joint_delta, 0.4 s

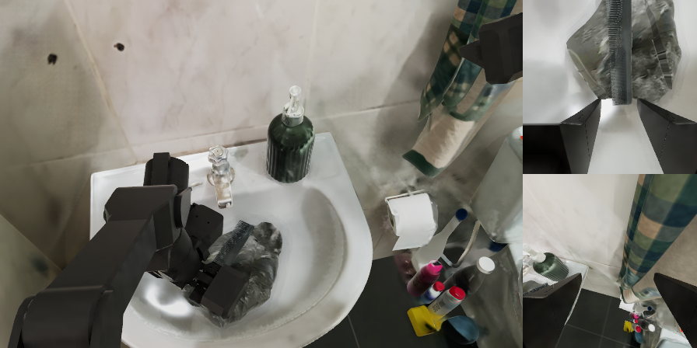R joints -1 71 72 -45 0 0, 351 -314 264, 73 -1 -69, -1 -100 -1, 86. L joints -25 124 82 -47 4 34, 353 133 -28, -1 -8 -100, -85 -52 5, 42. Camera 131 131 579, 48 -26 -84, -47 -88 0

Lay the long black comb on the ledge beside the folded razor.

L497496484506507484499
